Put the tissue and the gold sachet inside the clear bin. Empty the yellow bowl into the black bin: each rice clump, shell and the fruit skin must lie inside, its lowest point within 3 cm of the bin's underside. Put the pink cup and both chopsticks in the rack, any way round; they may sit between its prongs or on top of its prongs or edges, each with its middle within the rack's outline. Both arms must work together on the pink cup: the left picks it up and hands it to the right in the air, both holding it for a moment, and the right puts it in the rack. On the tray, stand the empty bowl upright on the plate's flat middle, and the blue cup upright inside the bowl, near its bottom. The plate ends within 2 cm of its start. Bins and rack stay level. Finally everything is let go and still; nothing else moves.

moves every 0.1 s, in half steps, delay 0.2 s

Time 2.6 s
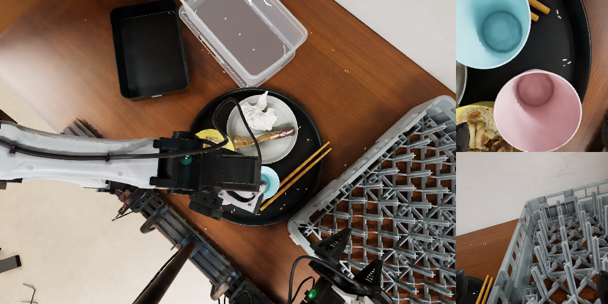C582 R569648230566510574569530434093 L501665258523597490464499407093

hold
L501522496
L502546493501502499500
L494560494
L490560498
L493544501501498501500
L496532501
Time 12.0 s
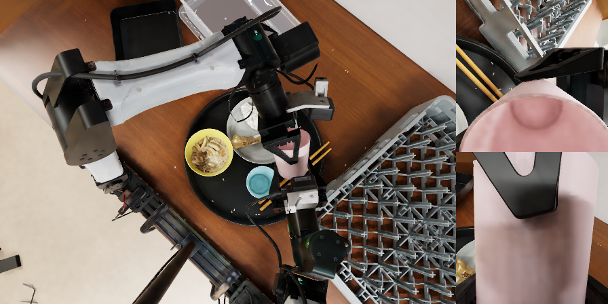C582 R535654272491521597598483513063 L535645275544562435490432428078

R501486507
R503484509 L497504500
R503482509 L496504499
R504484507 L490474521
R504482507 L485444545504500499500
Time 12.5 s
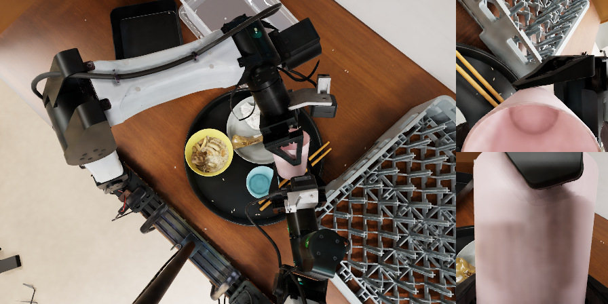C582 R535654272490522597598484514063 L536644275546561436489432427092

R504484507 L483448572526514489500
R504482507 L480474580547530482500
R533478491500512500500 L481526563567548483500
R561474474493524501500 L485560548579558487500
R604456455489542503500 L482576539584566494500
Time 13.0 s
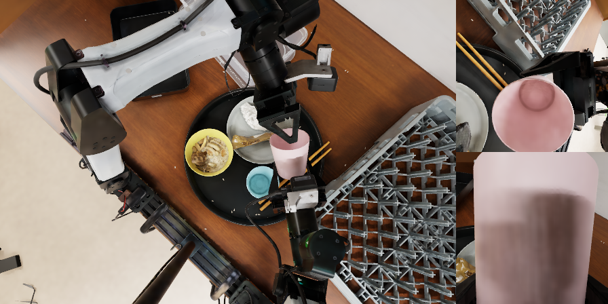C582 R535654272490522597598484514063 L532634284545564438487436424092

R637442443487556504500 L481578541585568501500
R655442433484566504500 L478580538581574508500
R660452423482568507500 L475582541578578517500
R660470417477568511500 L473584543573580521500
R661482413474568514500 L471584542569584525500
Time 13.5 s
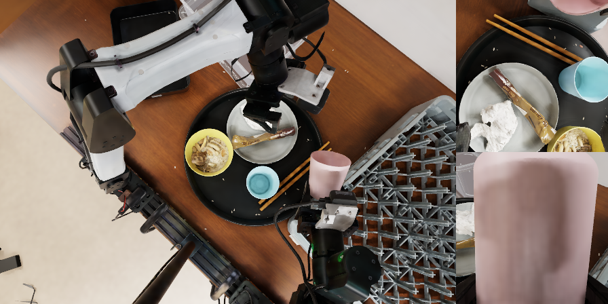C582 R555655258515544589599494486063 L529646294529588462451480415092

R660484412473566515500 L471578539560582525500
R658486410473566518500 L470580535553578526500
R651492412476562515500 L470578526541564527500
R647500413476560515500 L470574518531554526500
R616512430481548512500 L474562511521538522500
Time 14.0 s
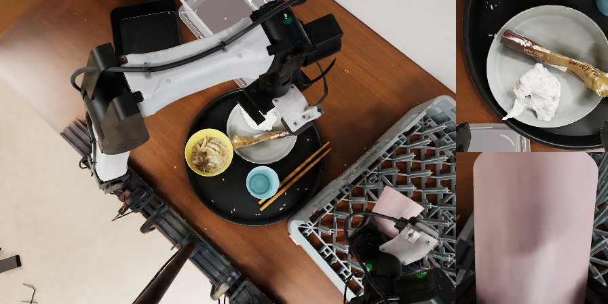C582 R586657239540568562583501444063 L527659301509599489418501442092

R591518448487536507500 L476552507514526517500
R551524464491524503500 L477542503508516514500
R530530474493516501500 L479536498504510513500
R517520483497510497500 L479530495504508513500
R507522485497506500500 L482526495503506511500
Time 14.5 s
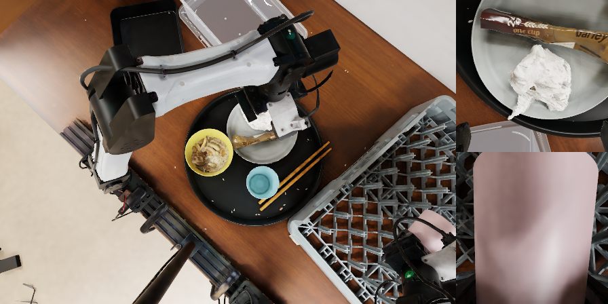C582 R602664229545578542567501426063 L526666304503600498410502457092

R500522486497506503500 L482524495503506511500
R502516490 L482524495503504511500
R503510489 L483524494503504511500
R503510489 L482524495503504511500
R502510490 L482524495503504511500
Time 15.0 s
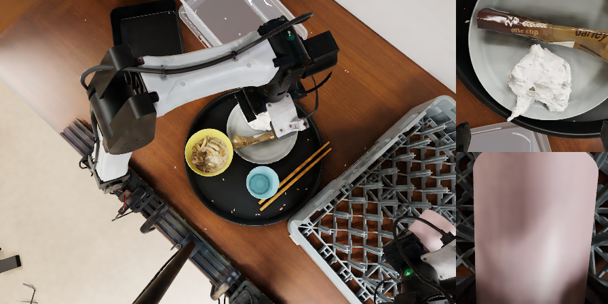C582 R603666229546578542566501425063 L526667304503600498409502458092

R503510489 L482524495503504511500
R503510489 L480524494503504511500
R504510490 L480524494503504511500
R503510492 L486516494501504510500
R502510490 L490512496501504507500
R503508489 L490512496501504507500
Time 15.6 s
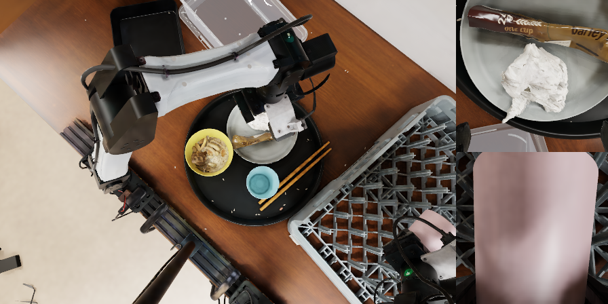C582 R603666229546578542566501425063 L524668304501600498409500458092

R503508489 L490510496501504507500
R503508492 L492510494501504507500
R503508492 L490510496501504507500
R503508492 L492510497501504507500
R504508490 L490510496503504506500
R503508489 L492508494503504506500
R502508490 L490508496503504506500
R503508492 L490508496501504507500
R503506492 L492508494501504507500
R503506492 L492508494503504506500
R503506492 L493508496503504506500
R503506492 L492508494503504506500
R503506492 L492508494503504506500
R502506493 L492508494503504506500
R502504493 L492508494503504506500
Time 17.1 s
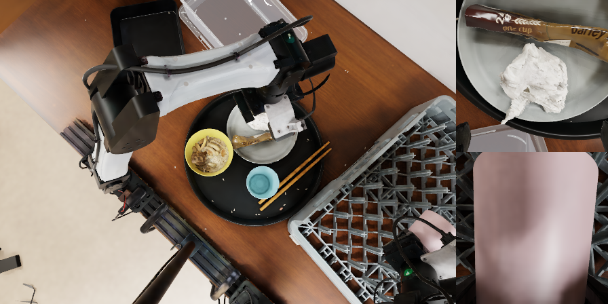C582 R603666228546578541566501425063 L524669304500600498409500458092

R501502496 L492508494501504507500
R501502496 L492506494501504504500
R501502496 L494506494
R501500496 L494506494
R501500496 L497502494
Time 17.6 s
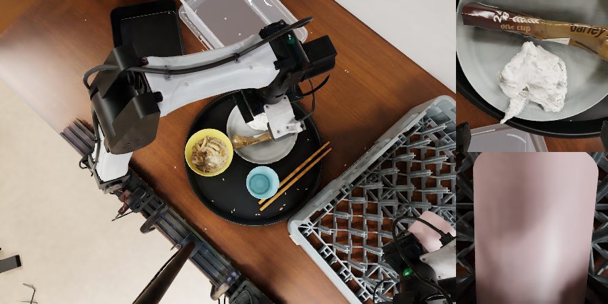C582 R603667228547579541565500424063 L524669305499600499409499459092

R503500497 L497502494
R503500497500500500519 L500522492501514504500
R503500497500500500519 L504542487503528503500
R503500497500500500511 L503574489501528504500
L494598491501524507500
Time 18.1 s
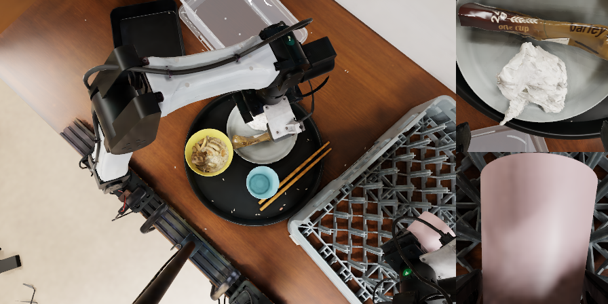C582 R603667228547579540565500424076 L524671304500600500408500462092

L489590494500514508500
L487572493498510507500
L492546494499506504500
L494532494
L494526494
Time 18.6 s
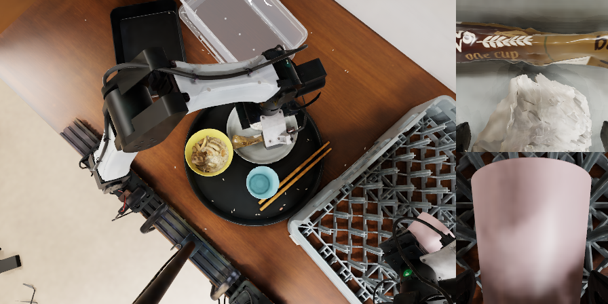C582 R603667227547579540565501424081 L525686304499600500404499472092

L494522494
L494516494
L494510494
L496508496
L496508496
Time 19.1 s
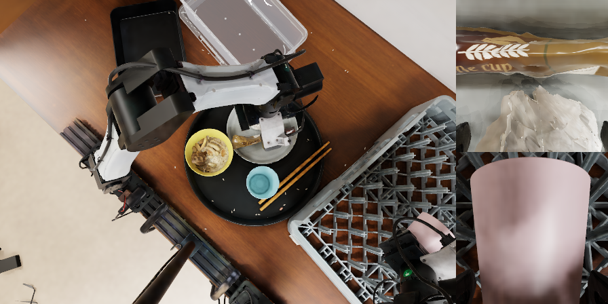C582 R603667227547579540565501424081 L525690303499600500404499472092

L496508496500502503495
L496508496500502503495
L496508496500502503495
L496508496500502503495
L496508496500502503495
L496506496500502503495
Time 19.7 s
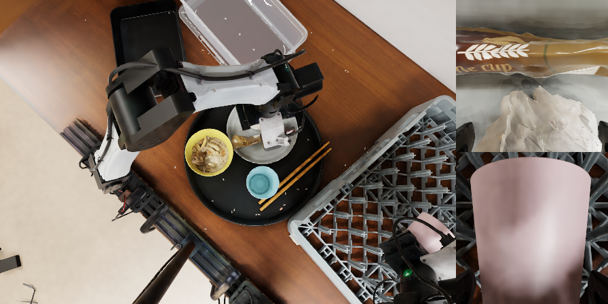C582 R603667227547579540565500424081 L525690303499600500404499473086

L497504497499500501495
L499502499500500500495
L499500499500500500495
L499500499500500500495
L501498499500500500495
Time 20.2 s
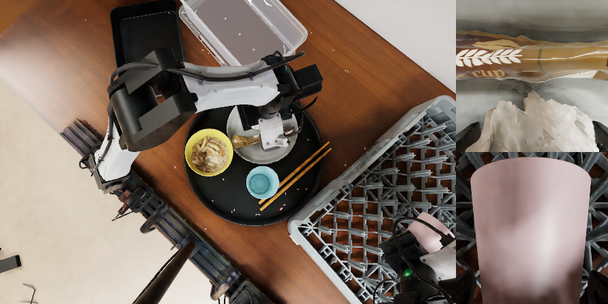C582 R603667227547579540565500424081 L524691303498600500404498473077

L501498499500500500495
L501498499500500500495
L501498499500500500495
L501498499500500500495
L500498500500500500495
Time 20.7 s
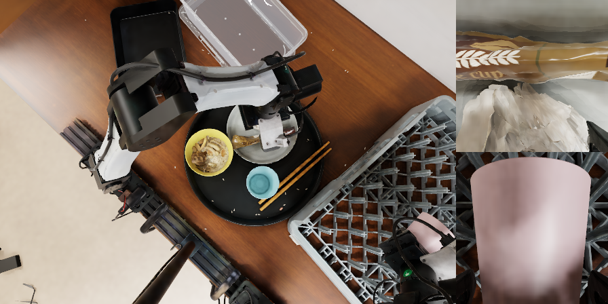C582 R603667227547579540565500424081 L524691303498600500404498473068

L500498500500500500495
L500498500500500500495
L500498500500500500495
R494478494501500499500 L507460504501500496508
R489458489501500496500 L514420506502500493500
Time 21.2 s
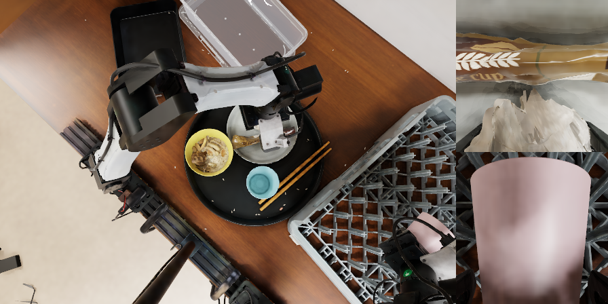C582 R603667227547579540565500424081 L524691303498600500404498473065

R482424479504500493500 L520366509504500490500
R482392476507500487500 L528324512507500482500
R452384502502498493500 L528304520509490477500
R417392533497496503500 L525302529509482477500
R403434578488496514500 L520346558509452475500
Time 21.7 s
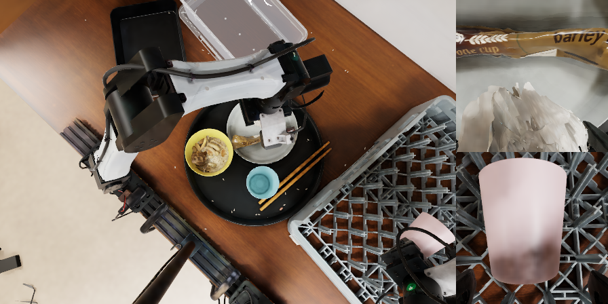C582 R599658222546580538563500423081 L522676302492600498404492474065

R405470606483504522500 L514390586509426472500
R409496613477512528495 L503436609506404472500
R411506612474518528495 L497460617505396470500
R414498612477520522495 L497480612502394470500
R412494616480520522495 L500484609500394469500
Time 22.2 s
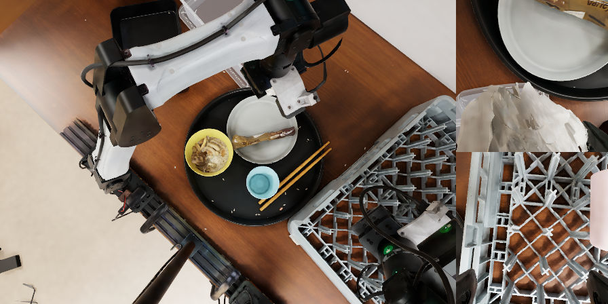C582 R579649239530590532571501430079 L525653313503600503414504449065

R408510615481520524495 L497486609498392469500
R405526615481518524495 L498486610496392467500
R421568585483516522495 L498490613496392465500
R435602560487514518495 L498494613495392463500
R459598526491512511495 L491532606492396466500
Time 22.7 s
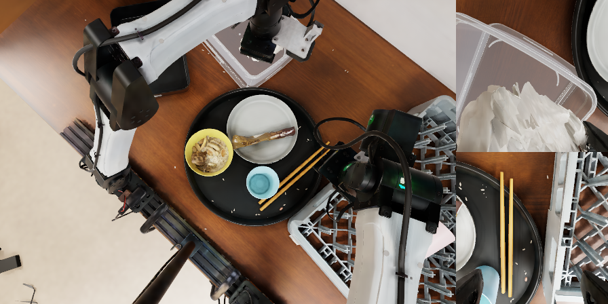C582 R558653265513599511569499428070 L524653337516598514470518406065

R470588501491508508495 L487570599489398469500
R478566486491504506495 L482612562486426480500
R480552486493502504495 L480644528485452490500
R480540486493502504495 L482626507487472496500
R482534487493502504495 L483594500490484498500
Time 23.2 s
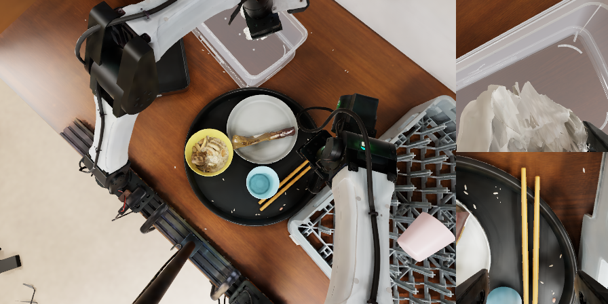C582 R554667272509599509565501424062 L524662355525594525526519405065

R482528487491500503495 L486554505494488497500
R482524487491500503495 L490534510497490497500
R482522487493500504495 L490524510497492497500
R482520487493500504495 L490520510497492497500
R482520487494500503495 L489514508497494497500
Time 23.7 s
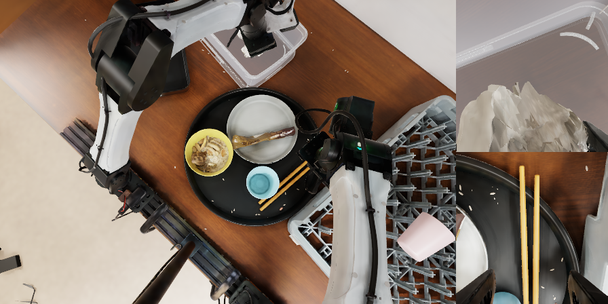C582 R554670272509599508565501424053 L523681355523595523534515407065

R482520487494500503495 L489508508497494497500
R482520487493500504495 L490506510497494497500
R482516487493500504500 L490504510499494499500
R482516487494500503500 L491504511499494499500
R482516487494500503500 L491504511497494497500
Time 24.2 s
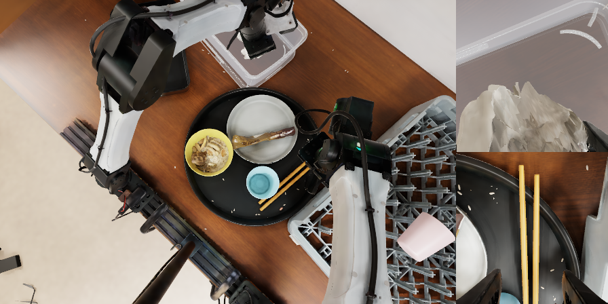C582 R554671272509599508565501424044 L523683355523595523534514407065

R482516487493500504500 L491502511497494497500
R482516487494500503500 L491502511500494497500
R483516488494500503500 L491500511500494497500
R482516487494500503500 L491500511497494497500
R482516487494500503500 L490500510497494497500
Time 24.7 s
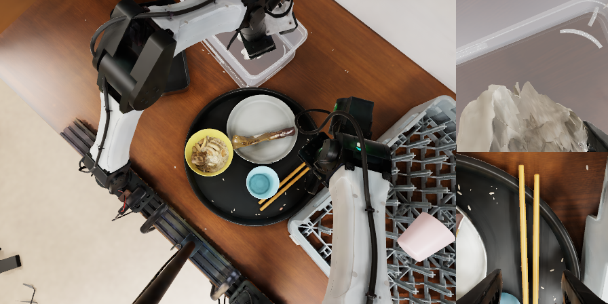C582 R554671272509599508565501424043 L523684355523595523534514407065

R482516487493500504500 L491500511499494499500
R483516488494500503500 L491500511499494499500
R483516488494500503500 L491500511499494499500
R483516488494500503500 L491500511499494499500
R483516488494500503500 L491498511497494497500
R483516488494500503500 L491498511500494497508
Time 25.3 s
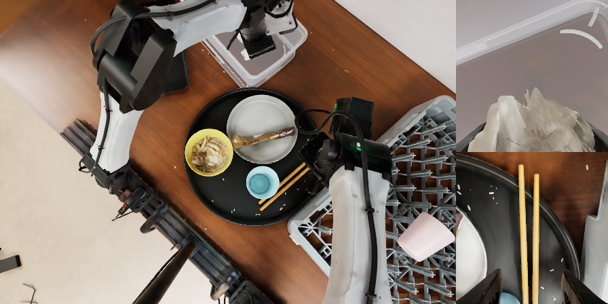C582 R554671272509599508565501424043 L523684355523595523534514407064

R485514490494500503500 L494496508
R489508494 L497496506
R494506497 L497498506
R496506496 L497496506
R496504496 L499496504
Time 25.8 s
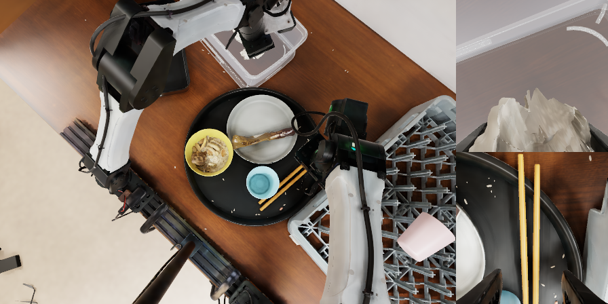C582 R552672271508599506564500424043 L522684355522595523536514408063

R496504496 L499496504
R496504496 L497496506
R496504496 L497496506
R496504496 L499498504
R496504496 L497496506
R496504496 L499496504
R497504497 L499496504
L497496506
L497496506
L499498504
L499498504
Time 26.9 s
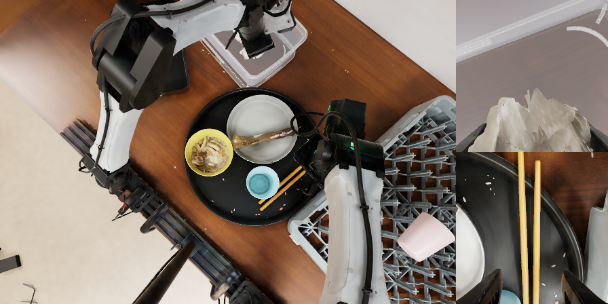C582 R552673271507600506564499424043 L522684355522595523536514408063

L497498506
L497496506
L499496504
R500520503 L499498504500498497523
R501542507500496500500 L497498506500498497523
R500570508 L499496504500498497511
R500584506 L499496504
R499572501 L499496504
R500556500 L497496506
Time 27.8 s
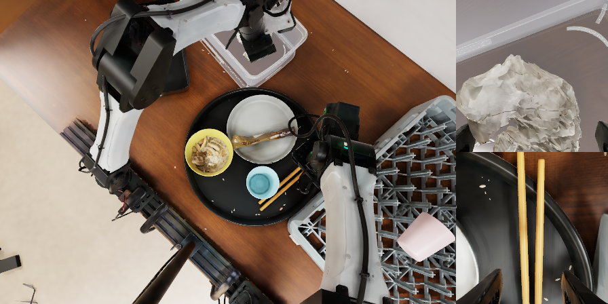C582 R552679271507600506564499424043 L522684355522595523536514408085

R500532503 L497498506
R501522504 L499498504
R503514506 L497498503
R501512507 L499498501
R501508507503498500494
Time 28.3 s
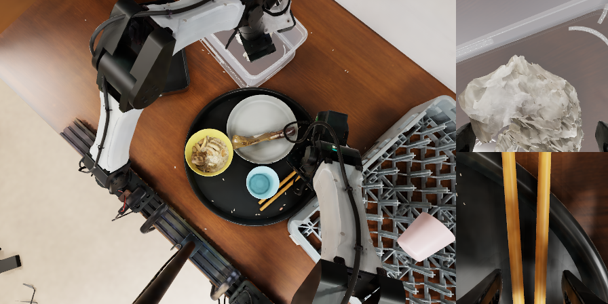C582 R552692270507600504564499424043 L522684356523595523536514408085

R503504506503498500494
R501500507504496499489
R503498506503496497489
R503498506503498497489 L499498501
R503496509503498497489 L499496501
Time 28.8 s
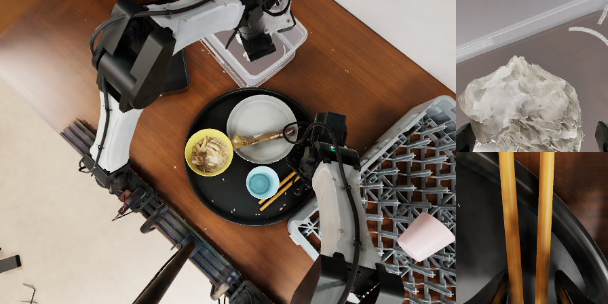C582 R551693270507600504564499424031 L522684356523595523536514408085

R504496507503498497489 L499494501
R504496507503496497489 L499494501
R506496509503498497491 L500494503
R506496509503498497492 L501494501
R506496509503498497492 L501494501
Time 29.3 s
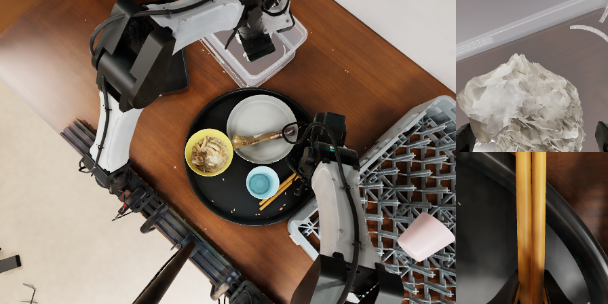C582 R551693270507600504565499424015 L522685356523595523537513408085

R506496509503498497495 L501494501
R506496509503498497504 L501494501
R511456511506498497500 L504454504503500497500
R517416517510498496500 L508414509504500496500
R525362517514500495500 L511356509507500493500
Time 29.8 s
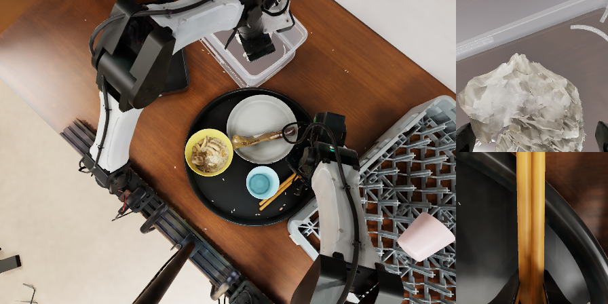C582 R551693270506600504565499424014 L522685356522595522537513408085

R538318525521500493500 L522306514514500486500
R566306519526500492500 L526306469513504487500
R595320506526502492500 L531324425510508490500
R630378488518500493500 L526390374501512499494
R653422480514498495500 L526450346497514506494
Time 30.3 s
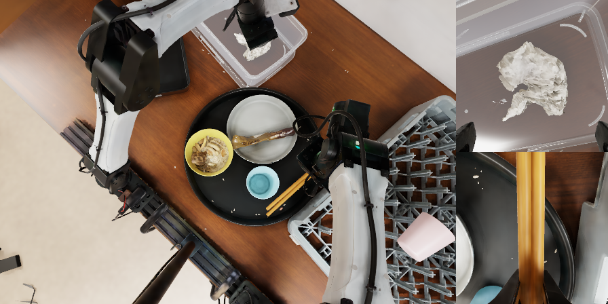C582 R555670268506600502564497424014 L520665352519596519537511408085

R664446471511494495500 L512488332491512511489
R667460468510492493500 L501504332488510514489
R657482473509488492500 L502502336490508513489
R650492474509488492500 L504494337491508508489
R595524486516488482500 L506500349493506507489
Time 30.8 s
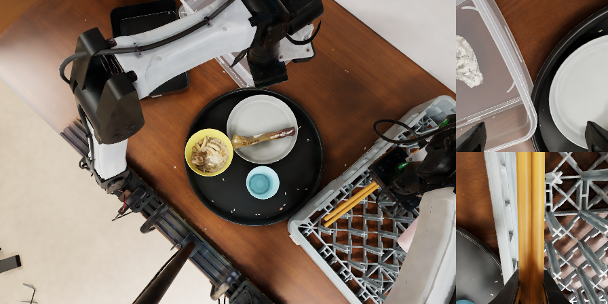C582 R586658261509599506560500420014 L524660320514599508526505403069

R545548495524488471500 L506510360493504504489
R499558490522490471500 L501526398494502506494
R487540490522492471500 L501536429
R496512499520494472500 L500530466499498501500
R499502496516496476500 L496528482
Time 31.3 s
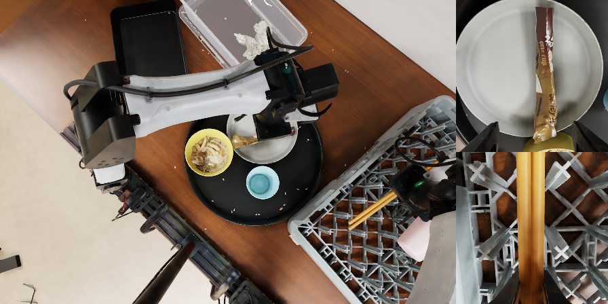C582 R601672259522596519562501422014 L525667293506600501519500402053

R504492496512498480500 L500516492500498500500
R506484497509498483500 L497516494
R507486496503498489500 L500508494
R507496496499498493500 L500504494
R507496496499498493500 L500504494
